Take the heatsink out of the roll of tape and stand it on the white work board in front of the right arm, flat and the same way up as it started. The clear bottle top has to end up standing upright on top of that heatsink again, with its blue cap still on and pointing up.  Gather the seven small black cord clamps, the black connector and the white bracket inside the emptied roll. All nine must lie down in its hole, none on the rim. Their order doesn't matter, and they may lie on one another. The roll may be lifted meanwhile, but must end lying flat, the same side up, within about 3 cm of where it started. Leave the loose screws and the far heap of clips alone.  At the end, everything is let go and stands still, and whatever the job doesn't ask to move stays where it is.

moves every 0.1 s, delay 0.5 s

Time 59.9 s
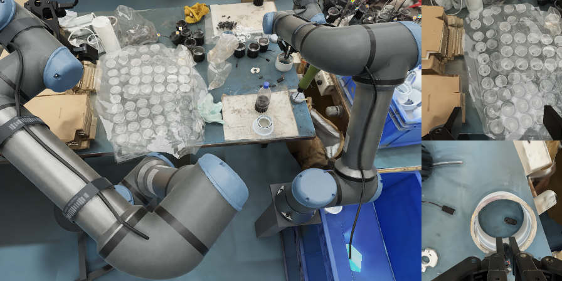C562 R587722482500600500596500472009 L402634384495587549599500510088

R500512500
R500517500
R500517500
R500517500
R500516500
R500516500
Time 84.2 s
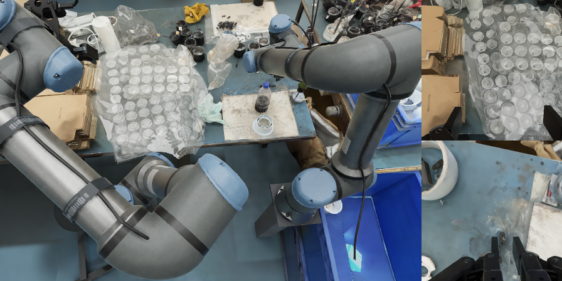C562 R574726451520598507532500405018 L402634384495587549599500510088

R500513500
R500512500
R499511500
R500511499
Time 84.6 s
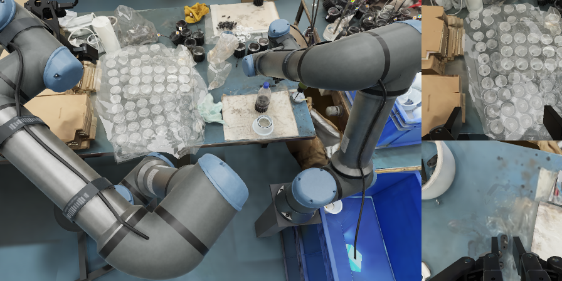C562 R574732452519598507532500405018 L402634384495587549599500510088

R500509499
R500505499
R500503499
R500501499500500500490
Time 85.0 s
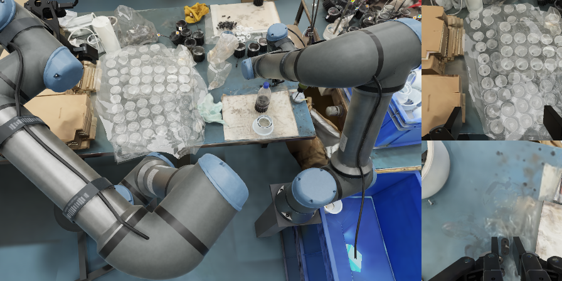C562 R574736452520598506531500405018 L402634384495587549599500510088

R500501500500500500490
R500501500500500500491
hold
hold
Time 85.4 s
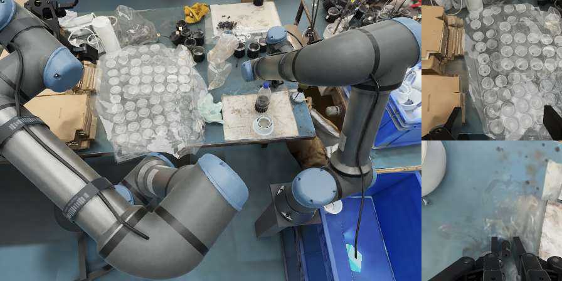C562 R574738451520598506531500405018 L402634384495587549599500510088

hold
hold
hold
hold
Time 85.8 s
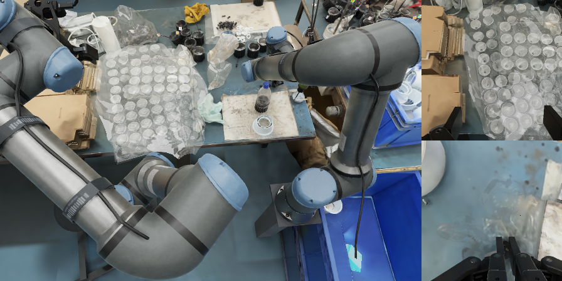C562 R574739451520598506531499405008 L402634384495587549599500510088

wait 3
R500494500
R500488500
R500482500
R500481501
R500481501
R500488501
R500494500
hold
hold
R500498500
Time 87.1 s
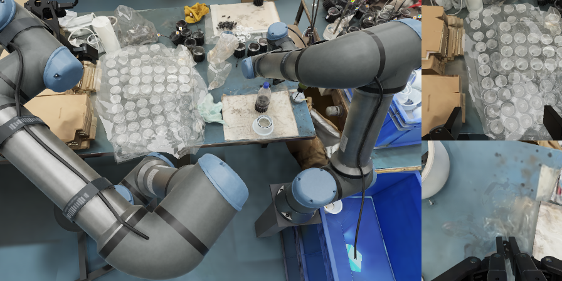C562 R574734451520598506531499405008 L402634384495587549599500510088

R500498500
hold
hold
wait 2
R501498508499498501500
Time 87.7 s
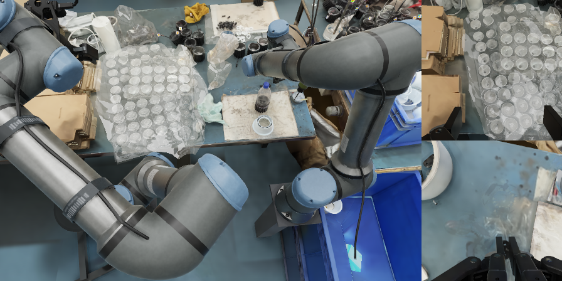C562 R574732451520598506531499405008 L402634384495587549599500510088

R505492527497494504500
R514484550495489508500
R524478565493486511500
R531476566494485512500
R533479557496486511500
R525486537498490508500
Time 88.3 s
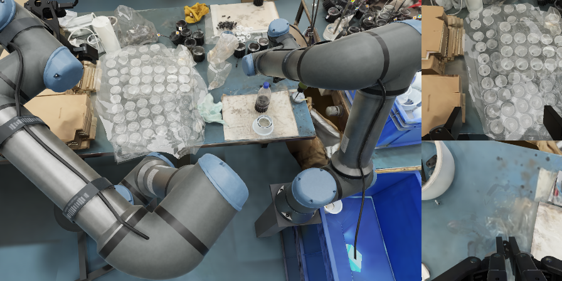C562 R574730453519598506533499405008 L402634384495587549599500510088

R513494517499495504500
R503500503
R501502500
R500502500
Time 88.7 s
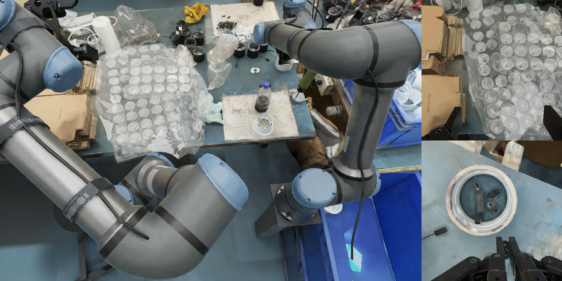C562 R582722476505600501549498413008 L402634384495587549599500510088

hold
hold
R500507500
R500513500
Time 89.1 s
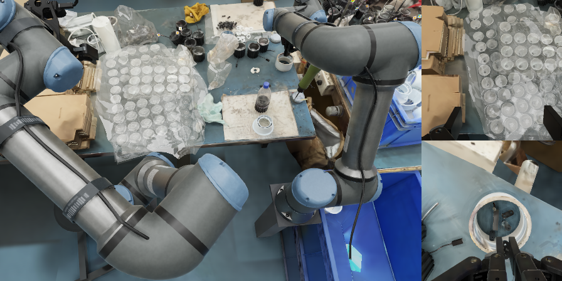C562 R587719482500600500554500416008 L402634384495587549599500510088

R500517500
R500517500
R500514500
R500514499
R500515499
R500517499
R500516499
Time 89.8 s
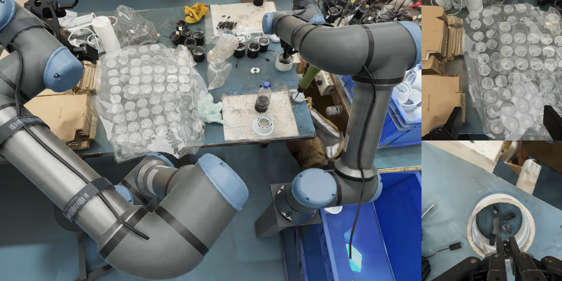C562 R587724483500600500554500416008 L402634384495587549599500510088

R500514499
R500508499500500500510
R500502500500500500510
R501493500500500500509
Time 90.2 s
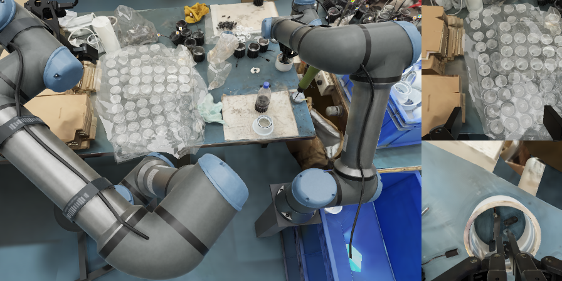C562 R587729483500600500554500416008 L402634384495587549599500510088

R501487501
R501482502
R501482503
R501482502
